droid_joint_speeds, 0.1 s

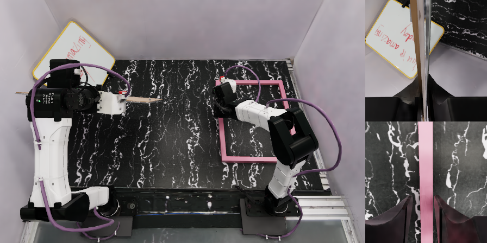R joints 28 104 64 -14 17 24, 399 -142 57, 64 0 -77, -2 -100 -1, 31. L joints 0 69 100 -84 4 94, 256 328 355, 61 -8 -79, -79 7 -61, 5. Camera -189 33 957, 51 0 -86, 0 -100 0

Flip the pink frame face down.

[0.00, 0.08, -0.10, 0.16, 0.00, 0.00, 0.64, 0.00, 0.00, 0.00, 0.00, 0.01, 0.00, 1.00]
